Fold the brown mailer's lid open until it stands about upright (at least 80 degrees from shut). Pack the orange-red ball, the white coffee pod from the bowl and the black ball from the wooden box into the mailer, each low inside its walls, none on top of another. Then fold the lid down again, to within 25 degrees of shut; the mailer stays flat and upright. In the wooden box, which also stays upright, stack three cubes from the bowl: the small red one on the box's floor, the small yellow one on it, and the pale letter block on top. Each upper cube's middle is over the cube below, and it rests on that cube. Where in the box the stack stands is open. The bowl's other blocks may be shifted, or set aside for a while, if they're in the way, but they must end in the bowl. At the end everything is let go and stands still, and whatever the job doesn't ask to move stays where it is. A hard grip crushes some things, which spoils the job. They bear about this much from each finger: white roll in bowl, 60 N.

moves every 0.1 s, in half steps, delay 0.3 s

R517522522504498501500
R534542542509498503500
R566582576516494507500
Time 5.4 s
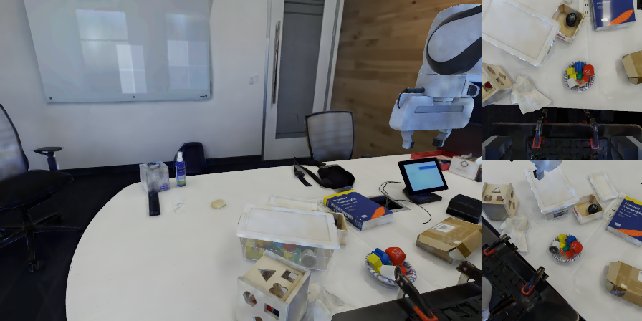C521 R611547407499600498596501528078e643459299

R596618600518490507500
R614644615520488508500
R621658622520488505500
R624662625520488505500
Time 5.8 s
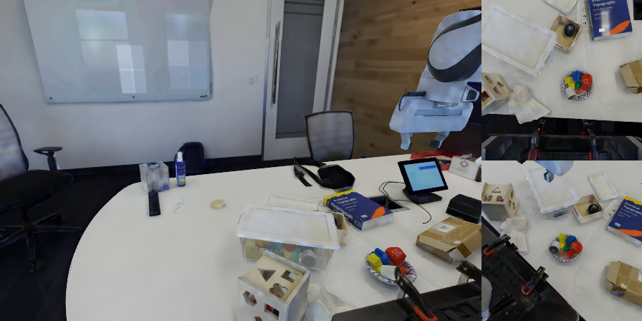C521 R613549412496600504596503528078e643458301

R624664625520488505500
R611642609517488503500
R598620594517490497500e430538709
R600612587518488496500e435552692
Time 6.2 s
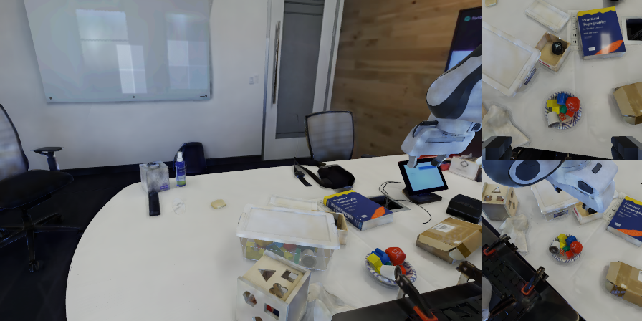C521 R630568429488598518594506533078e641453323

R591600573516490496500e452554666
R611610567518488498500e478566663
R594592550514490497500
R609604548517488503500
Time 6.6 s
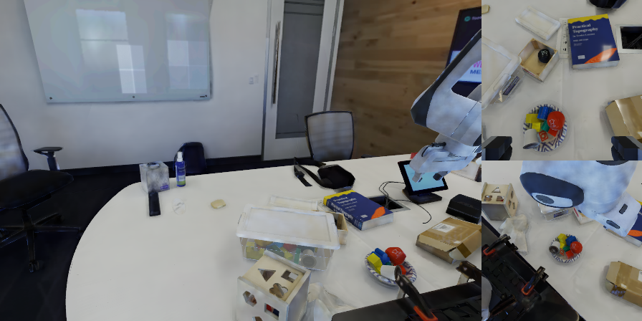C521 R645584441482595527593507536078e635456351

R625610541520488508500
R647618535524488510500
R668622520526488508500
R675622507526488508500
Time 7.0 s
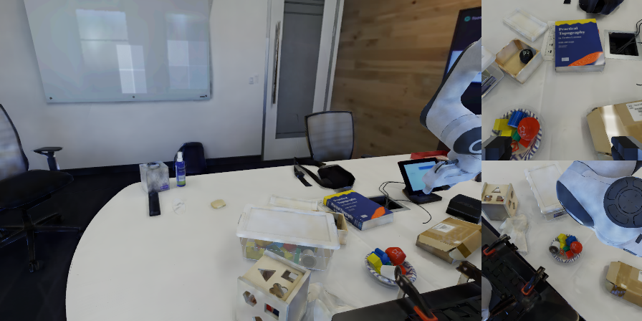C521 R659596447481592535592504540078e634463369

R677620497526488508500
R675616493527488510500
R674614491527488510500
R674614491528488508500
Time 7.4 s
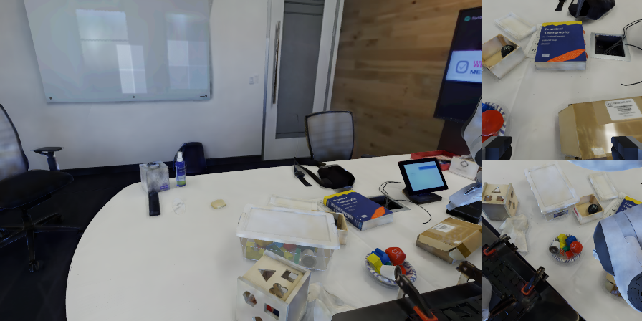C521 R683611447474585545589504544078e645474383

R664620496528488508500
R656628499527488510500
R613636510518490507500
R575642521511490503500
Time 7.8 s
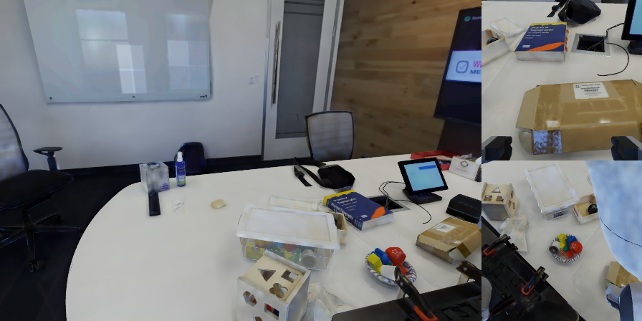C521 R709624444467577555587503548078e662489390

R529638531506492500500
R502628538503492500500
R489584526503494500500
R490546507
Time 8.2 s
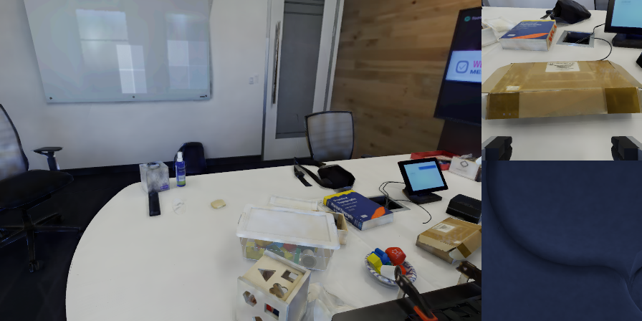C521 R727640442464571561586501550078e677507393

R499518499
R504506499
R506504500
R506504500
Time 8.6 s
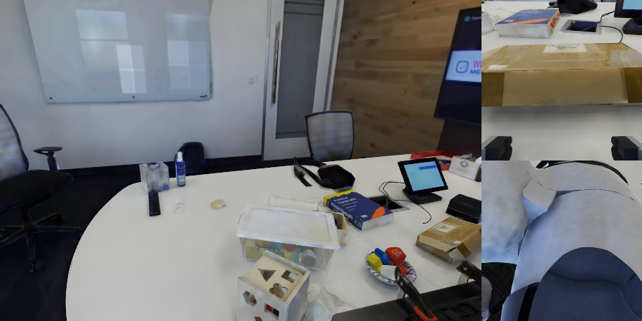C521 R725651445461571559585502553078e679518395

R504504499
R504504499
R504504499
R503504497
R500504497
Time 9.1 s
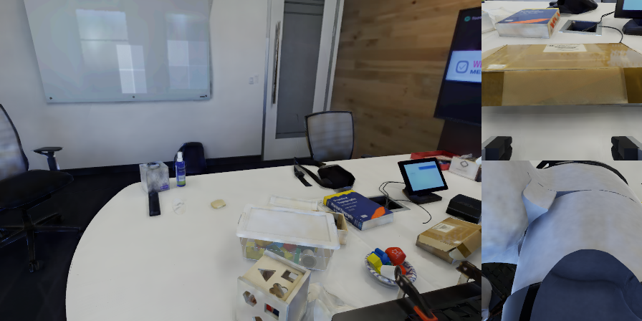C521 R725651445461570559585502553078e679518395

R499506499
R499504499
R497504500
hold
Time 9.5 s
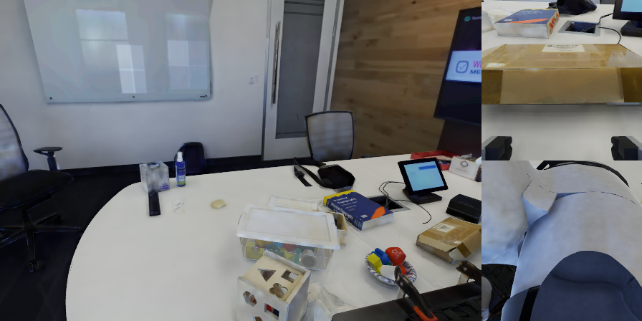C521 R726651445462570560585500553078e679518395

hold
hold
hold
R496518513
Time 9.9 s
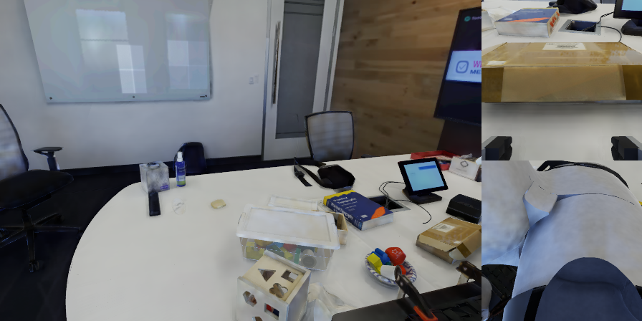C521 R725652444462570560585500553078e679519395

R492538520
R485552533501498501500
R482562541
R476548550
R475532557
R481498551
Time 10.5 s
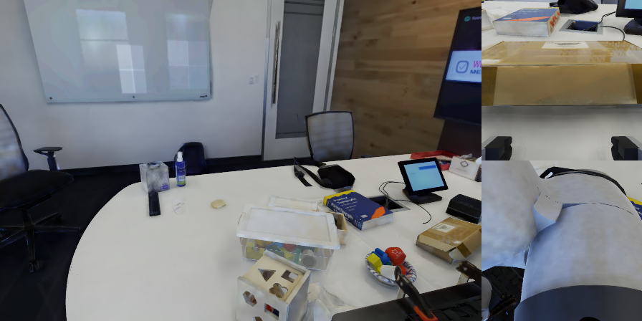C521 R724655447461569561585501553078e679521396

R486470543
R493448527494502497500
R496430516493504499500
R493408513493504499500
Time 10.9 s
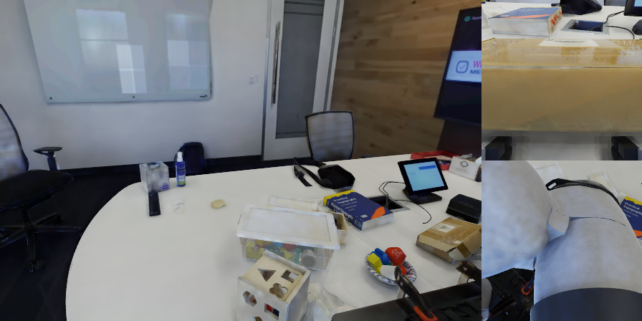C521 R719660455459567562583500555078e678527397

R486392509490504499500
R475382514489502500500
R463378520489502500500
R452382532487502499500
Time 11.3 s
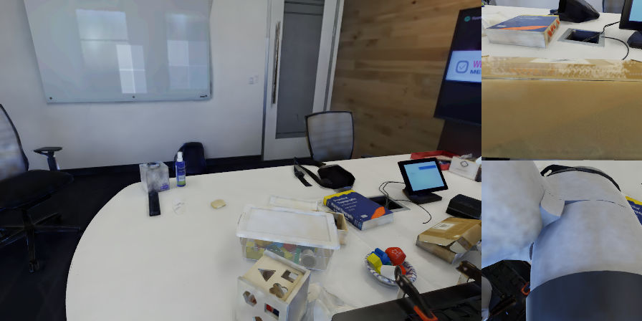C521 R719654459460566563583498555078e677524398

R444390537486500500500
R437404547486500500500
R433416554486500500500
R433438557487502499500
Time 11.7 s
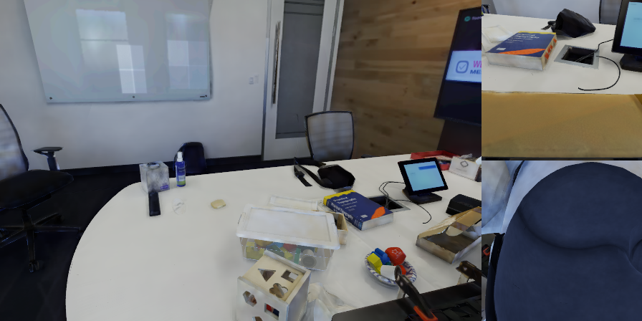C521 R716637467461566564584497554078e671511398

R434454559489502500500
R441472554489502500500
R452486551489502500500
R484484504487500496500
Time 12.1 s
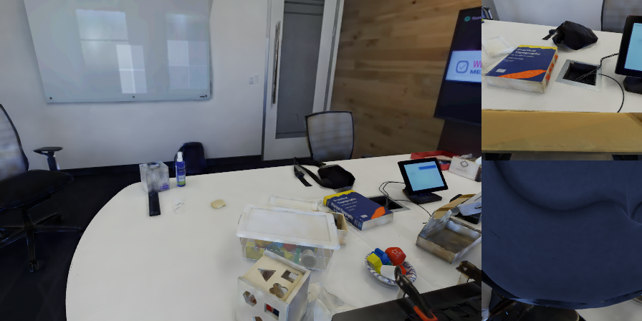C521 R707626479460567563583498555078e664504399

R512478459486496492500
R499474424479488485500
R474468401473482479500
R418460389467472471500
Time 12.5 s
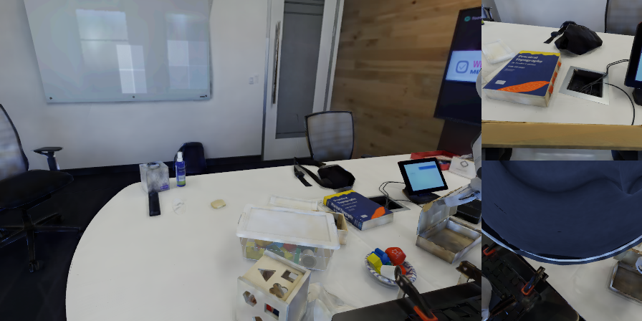C521 R700624485460568561583498556078e660503400

R373458381464466465500
R343454374463462461500e391376446
R333454364463462461500e388378435
R335454363463462461500
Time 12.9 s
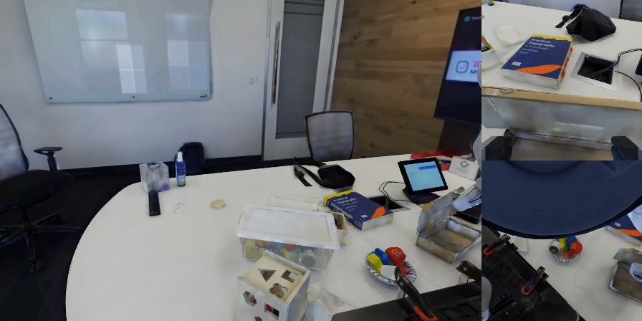C521 R698623475461578550577497564078e656497398

R337454363464462462500
R336458376464464462500
R335462388466464461500
R339478407464464459500
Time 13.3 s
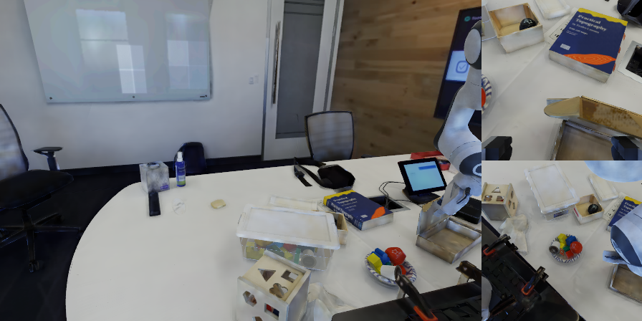C521 R677621462469590531563496577078e642485394

R345494421464464456500
R382528440474474466500
R420556458486486475500e435530509
R469586472494496483500e472554543
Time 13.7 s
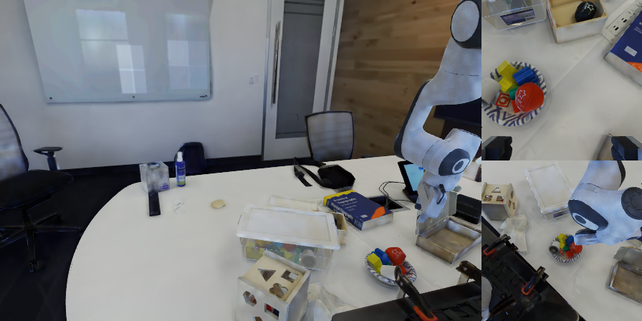C521 R648618447483598505542503591078e624477386

R501608479496500487500
R513612490498504490500
R513610501500502494500
R509572503
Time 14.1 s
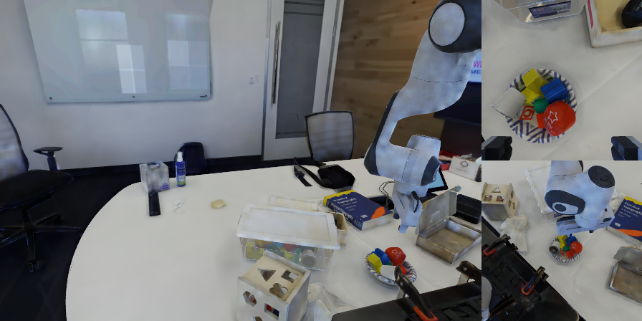C521 R632624441493600496533506594078e612479385

R503534503
R501508504
R499494507506500497500
R500490508506500497500
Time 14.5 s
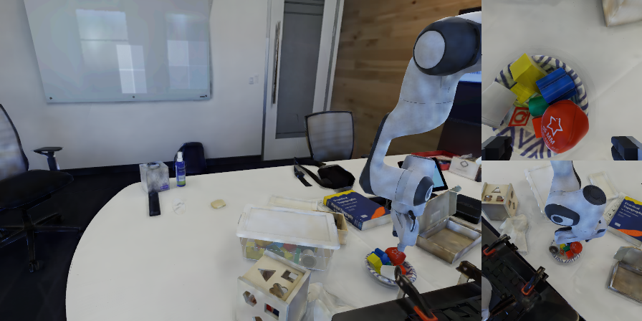C521 R633640437495600493534509594078e613490394

R501492507
R501492504
R501492504
R501492501
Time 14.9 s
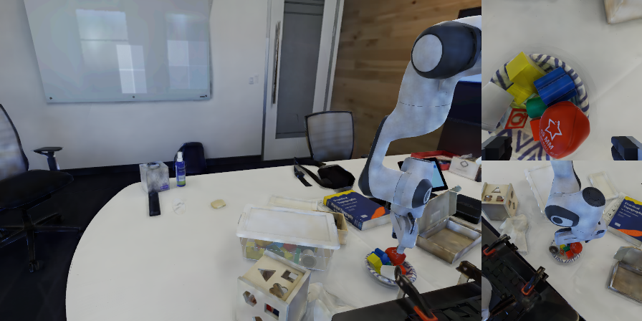C521 R633641437495600493534508594078e613491395

R500494500
R500494497
R500494497
R500494497
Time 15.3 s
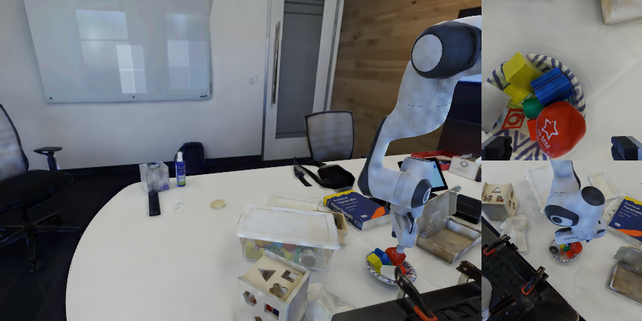C521 R633641438497600495534506594078e613491395

R501494496
R501496496
R501496496
hold
hold
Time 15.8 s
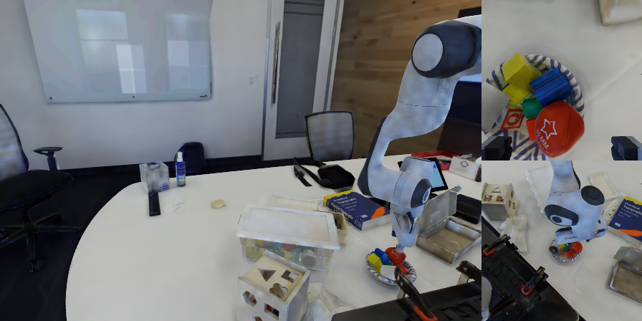C521 R633641439497600495534506594078e613491395

hold
hold
hold
R503524503
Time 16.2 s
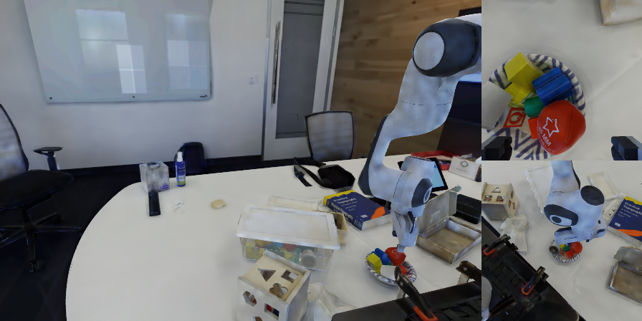C521 R633640438497600495534506594078e613490395

R507546507501500499500
R507562507
R506576508
R504578510
R502576513
R502564513
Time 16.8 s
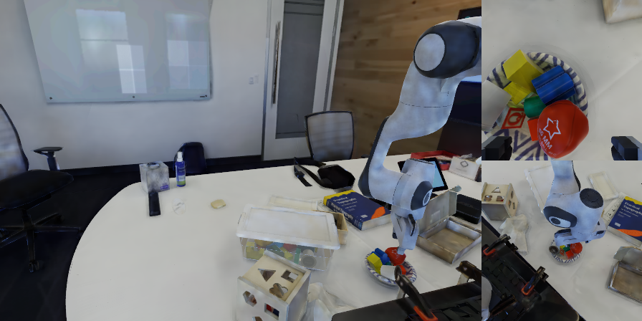C521 R633642437496600495534506594078e615491396

R500554514
R502540513
R500532511
R500526508
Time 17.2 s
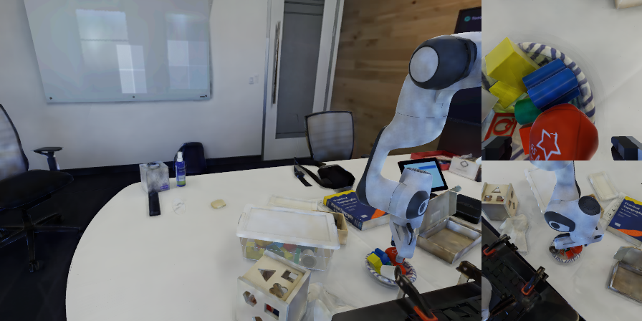C521 R633650437497600495534506594078e616498400

R501522507
R501522507501500499495
R501522507501500499495
R501522507501502499494
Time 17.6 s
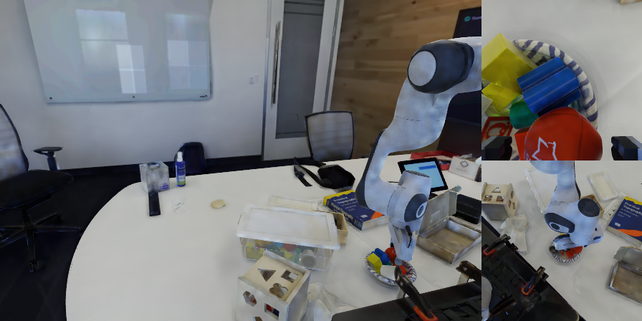C521 R633652437497600495534506594078e616500401

R503520508501502499494
R503520508501500499495
R501520507501500499494
R501516507501500499494
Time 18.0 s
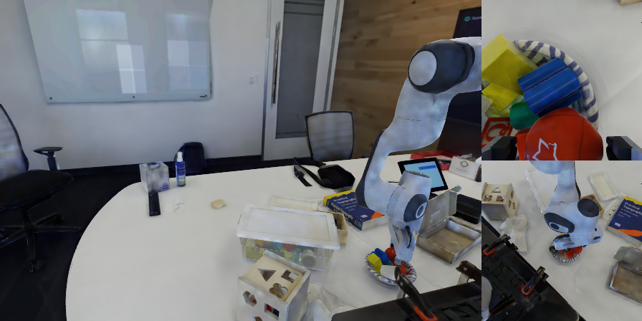C521 R633652437497600495534505594066e617500401

R501510504500500500494
R500504503500500500494
R499502501500500500495
R499500501500500500494
